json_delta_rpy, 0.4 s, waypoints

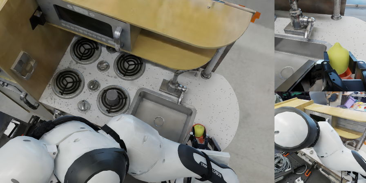R 575 -374 64, 86 31 -41, 32 -95 -5, 36. Camera 286 -261 1081, 31 14 -94, 42 -91 0

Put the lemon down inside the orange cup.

{"arm": {"position": {"x": 1.9, "y": -2.0, "z": -5.5}, "rotation": {"roll": -1.0, "pitch": -0.3, "yaw": -0.5}, "grip": 0.00}}
